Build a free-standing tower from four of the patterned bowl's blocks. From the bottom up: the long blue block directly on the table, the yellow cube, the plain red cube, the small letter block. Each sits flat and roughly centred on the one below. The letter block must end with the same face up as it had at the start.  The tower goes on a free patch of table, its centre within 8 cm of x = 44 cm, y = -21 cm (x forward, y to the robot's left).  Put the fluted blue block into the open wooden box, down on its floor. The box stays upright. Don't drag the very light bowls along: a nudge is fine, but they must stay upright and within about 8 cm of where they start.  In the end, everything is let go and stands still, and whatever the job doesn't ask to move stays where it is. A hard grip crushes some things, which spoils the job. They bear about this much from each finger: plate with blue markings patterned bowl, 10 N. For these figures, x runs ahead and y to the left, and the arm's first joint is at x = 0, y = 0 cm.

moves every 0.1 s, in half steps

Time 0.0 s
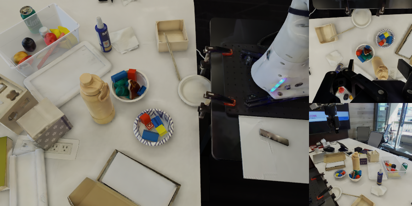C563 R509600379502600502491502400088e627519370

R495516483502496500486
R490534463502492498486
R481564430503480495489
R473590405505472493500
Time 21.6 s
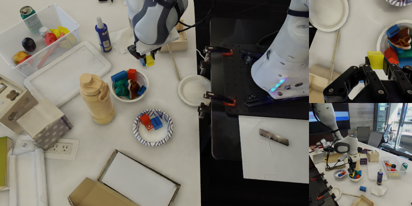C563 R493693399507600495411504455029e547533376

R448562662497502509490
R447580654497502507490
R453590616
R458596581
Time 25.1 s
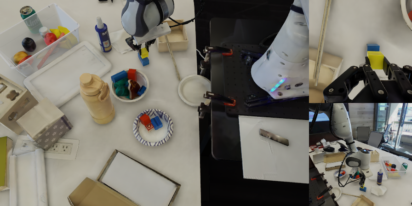C563 R487715422503600493410500456029e533552394

R491524507
R491522505
R493520505
R493518505
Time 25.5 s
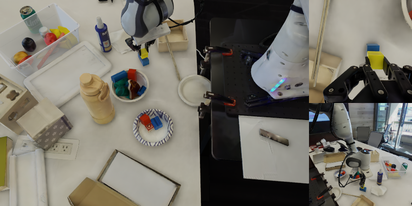C563 R487716423503600493410500456029e532553394

R495518505
R495514505
R496508503
hold
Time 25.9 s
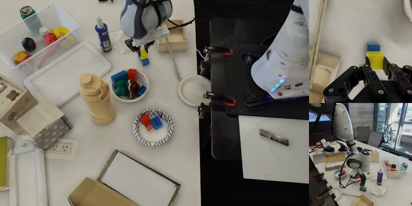C563 R486718423503600493410500456029e531555394

hold
hold
hold
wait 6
R504498499500500498517
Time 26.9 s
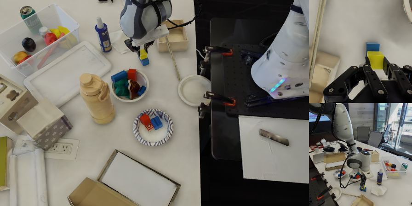C563 R486718423503600493410500456029e531556394

R504498499500500498517
R502496500500500498517
R502496500500500498509
R502474500
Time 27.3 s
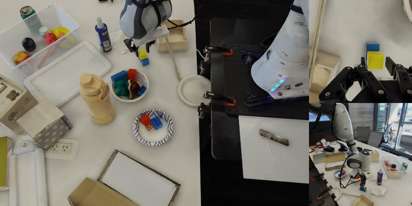C563 R486718423503600493410500456046e531555394

R502452500
R502420473498498498500
R506394446493496497500
R512398393489490494500
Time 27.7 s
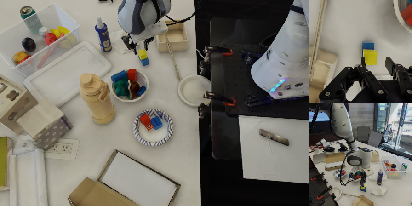C563 R484711421503600492411499455045e534550392

R516412356487488492500
R522436329484486488500
R525456318482484489500
R525472318480484487500
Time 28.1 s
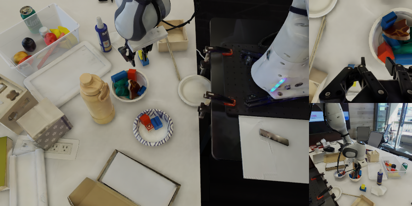C563 R484703400506599485415498448045e538543384

R524480324480484489500
R520488329480484489500
R518492329480486489500
R518500337482488489500
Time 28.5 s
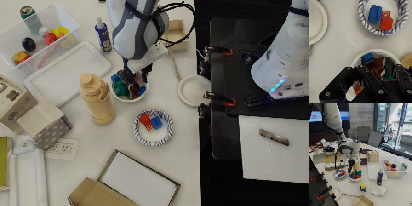C563 R486702371514596474421495439045e538541378

R517508348484490490500
R514520382489494492500
R513530413493498493500
R507528452497500494500
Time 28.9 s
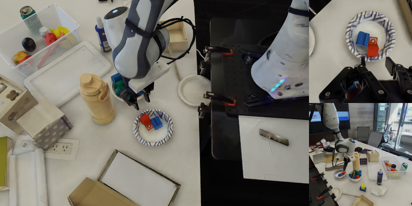C563 R489703353518593469425493434045e537542375

R497522478
R491514491
R487508496
R489506496
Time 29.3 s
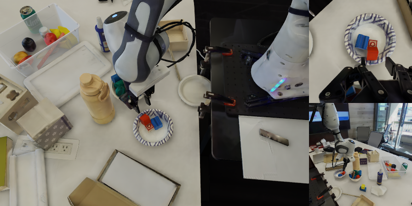C563 R489705351519593469425493434045e535544374

R491506495
R493506497
R495506497
R497506496
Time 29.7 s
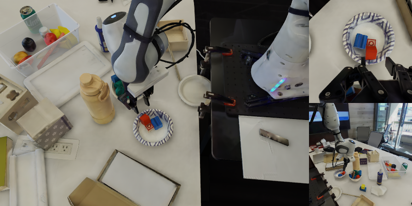C563 R488705351519593469424494435045e535544374

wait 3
R501498504
R501498504
R501498504
R501498504
R501498504
R501498504
R506520497500502500500
R510538488500504502500
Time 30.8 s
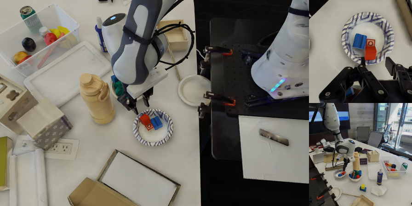C563 R488706350519593469424494436045e534545374

R514548484
R515554478
R514550476
R509542478
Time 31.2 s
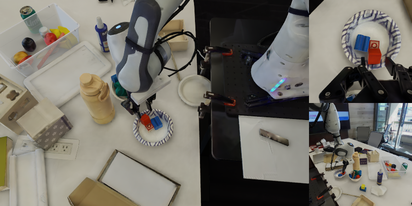C563 R490713349518594470423495436045e531549374

R503536479
R497530482
R497526482
R497524482
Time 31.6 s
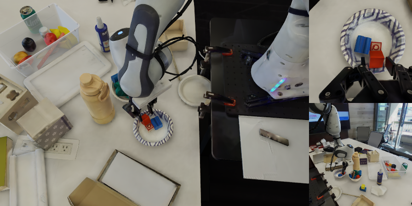C563 R491717348518594471423495437045e529553373

R497524482
R497522482
R498516484
R496512486
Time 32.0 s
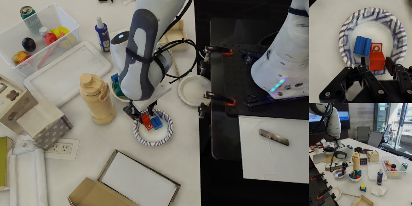C563 R491719347518594470422495437045e528554373

R496508488
R496504488
R496504488
R496504488
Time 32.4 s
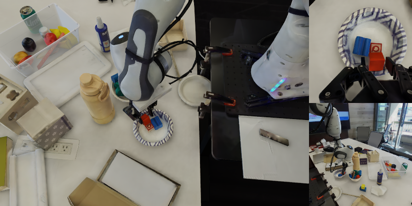C563 R491720347518594470422495437045e528555373

R498504490
R499504494
hold
hold
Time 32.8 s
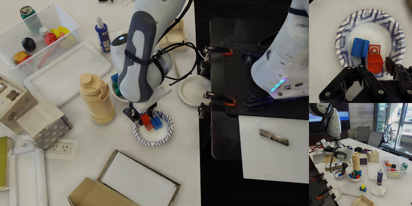C563 R491720345518593469423494437045e527556373

hold
hold
hold
hold
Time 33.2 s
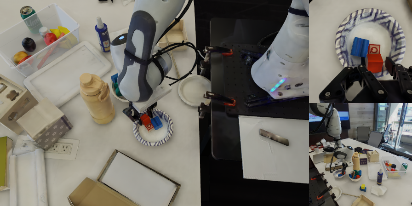C563 R491720346517593469423493437045e527556374

hold
hold
hold
R502498500500502500460
R502498502500502500460
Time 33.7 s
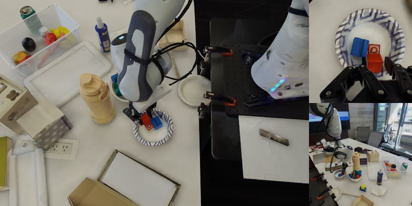C563 R491720346517593469423493437037e527556374

R502498502500502500460
R502498502500500500468
R502498502500500500471
R502498500500500500471
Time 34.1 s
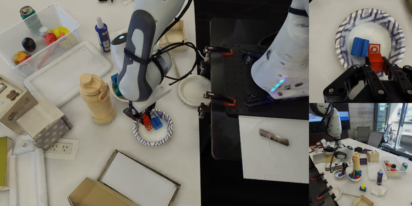C563 R491720346517593468422493437029e528555374

R502476500500500500471
R502456500
R500412516504502501490
R503370534509504503490
R507356584519510505490
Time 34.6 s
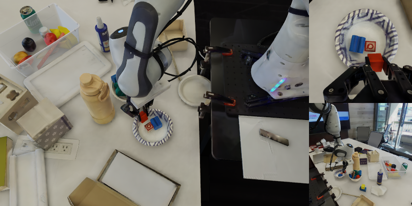C563 R488713348514594470422491438029e531550374

R513358627527514506490
R519382663535516507490
R523408677539518506490
R522436681542520510490
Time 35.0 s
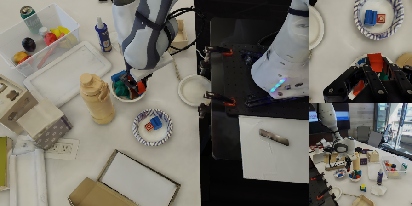C563 R486698372506599485418496443029e542537373

R516456682545522513490
R509474681545522515490
R505486679543522514490
R500502670538520512490
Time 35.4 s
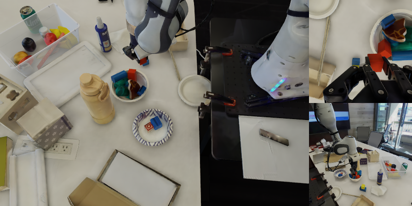C563 R487694401498600506412501452029e544535372

R495520665534516511490
R495540628528512508490
R492552594521508505490
R486544555512504502490
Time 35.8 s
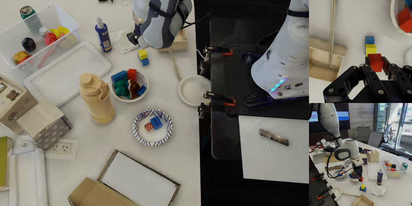C563 R489698419494598518409502458029e539540373

R482530529508502501490
R480514513
R481504505
R482498503
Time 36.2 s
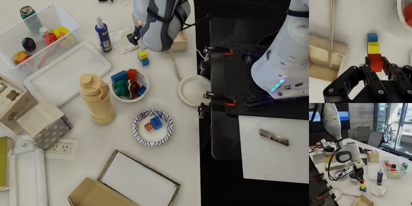C563 R488701422494598520409503458029e536543374

R484498502
R488498504
R495500505
R499502504
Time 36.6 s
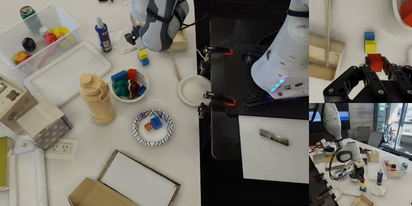C563 R486701422493598521409503459029e536543374

R503502504
hold
hold
hold
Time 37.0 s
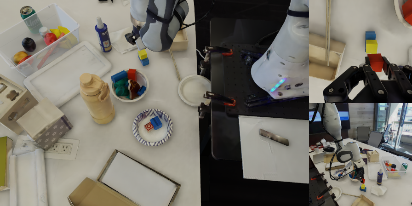C563 R486701422494598521409503459029e535544373

hold
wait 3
R502516500501502504490
R502530500501502506490
R502538500501502508490
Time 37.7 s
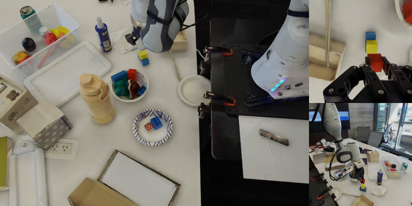C563 R486702422494597522409503459029e535544373

R500536498501502508490
R498534500501502506490
R494528501501502506490
R490526500499502506490
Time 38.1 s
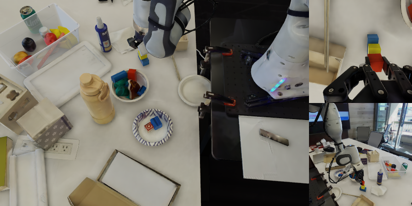C563 R488707422493597523409503459029e532548374

R490524500499502506490
R492524499
R492524501
R492520499
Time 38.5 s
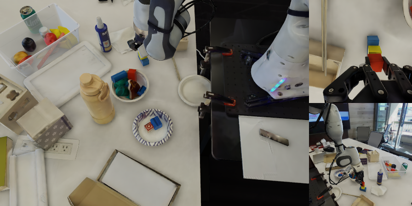C563 R488710422493597523409503459029e530551375

R492514499
R492508499
R492504499
R492504499
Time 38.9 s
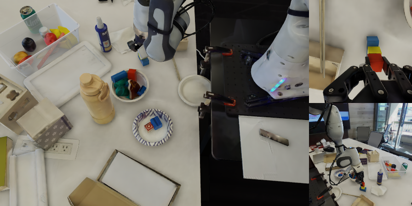C563 R487711422492597523409502459029e530552376

R494502499
hold
hold
hold
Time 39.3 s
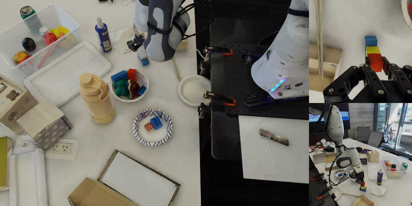C563 R486711422490597522408500461029e530552377

hold
hold
hold
hold
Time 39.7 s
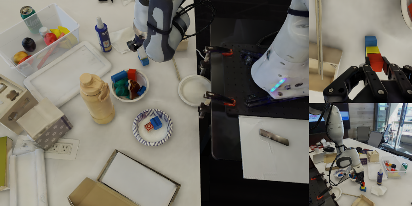C563 R486711422490597522408500460029e529552377

hold
hold
R500500502500498500515
R500500502500500500515
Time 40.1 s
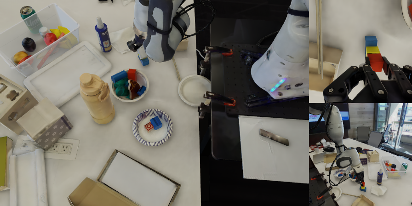C563 R486711422490597522408500460033e529552377

R500500502500500500515
R502498500500500500508
R502474500
R504450497
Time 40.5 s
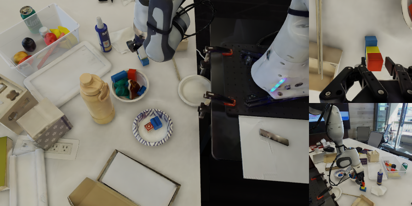C563 R486711422490597522409500460044e530552376

R506424463499484496500
R511402427499470494500
R524414377496446486500
R535434343493430481500
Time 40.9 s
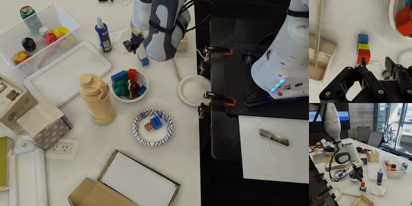C563 R483702414487597522417501445044e534546371

R544458337493418479500
R548476349492414477500
R546486362494412477500
R541492372494412477500
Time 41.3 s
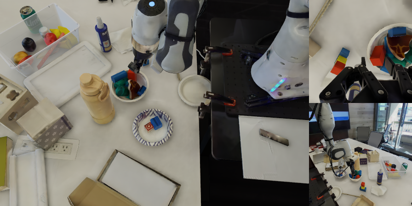C563 R485701391488598514448506414044e539540366

R538494377495410479500
R536496379495410479500
R534498379497410478500
R534500381497410478500
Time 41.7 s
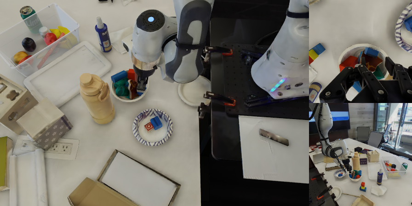C563 R488703372491599507492506400044e540539364

R530504380497410478500
R524510377497410478500
R519518376499414480500
R517530376499418482500
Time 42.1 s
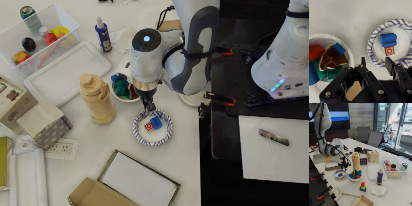C563 R490704352497600502537503407044e539540362

R515542401502436486500
R513552427502452488500
R511544464505472491500
R506530489505484493500
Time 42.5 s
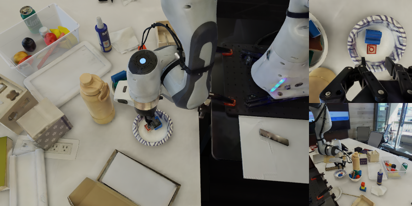C563 R491710340501600500557500418044e536544359

R505516503505492495500
R503506506505494495500
R505500507505496495500
R507500507505496495500
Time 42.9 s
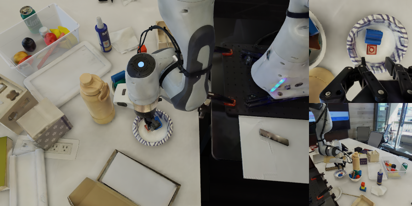C563 R491711340502600501559500419044e535546358

R507500507504498497500
R505500505
R503498506
R503498504
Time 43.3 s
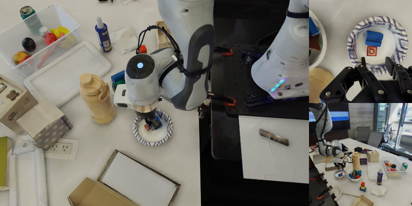C563 R492711340503600502560500420044e535546358

hold
hold
hold
hold
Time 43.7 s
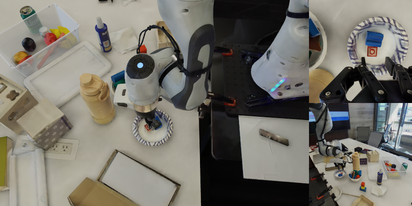C563 R492711341503600502559500420044e535546358

R504524499500502500500
R506544499500504500500
R508558497
R503564493
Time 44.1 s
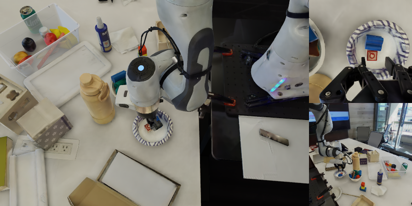C563 R494715341504600503558500419044e534548357

R495564491
R491556491
R487548494497502505500
R487542494497502507500
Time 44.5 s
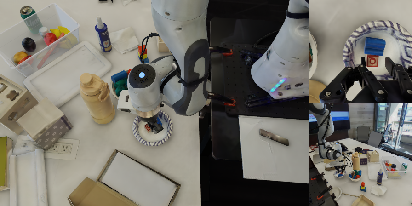C563 R494721341505600503558500418044e531553355

R487536494497500507500
R489534494497500505500
R491534491
R491532491
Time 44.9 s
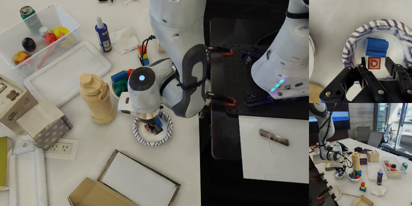C563 R494724341505600504558500418044e529556354

R491526491497500505500
R491520491497500505500
R491516493497500507500
R491512493497500507500
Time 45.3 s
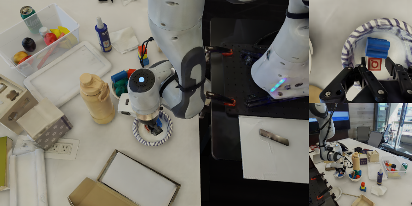C563 R494726341505600504558500419044e528558354

R491512493497500505500
R493510493
R495510495
R495508497
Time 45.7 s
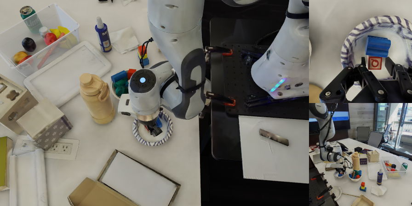C563 R493726341503600503558500419044e528559353

R498506498
hold
hold
hold
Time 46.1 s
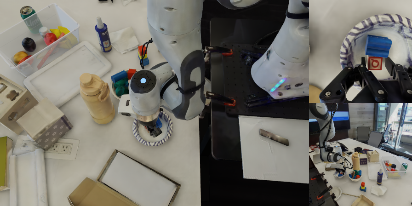C563 R493727340503600502558500419044e527560353

hold
hold
hold
hold
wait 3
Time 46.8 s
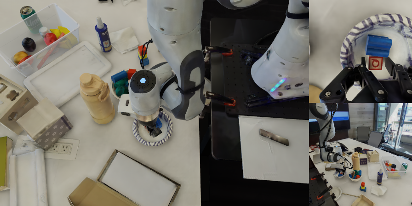C563 R493727340503600502558500418044e527560353

R502496500500500500460
R502496500500500500460
R502496500500500500460
R502496500500500500469
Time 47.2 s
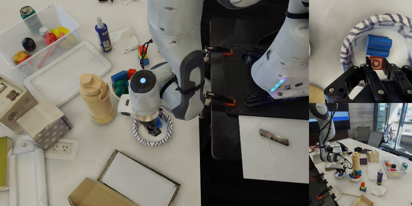C563 R493727341503600502558500418027e528559353

R502496500500500500474
R502496500500500500474
R495476497500500500474
R491456495
R482412499
R477374506500502498490
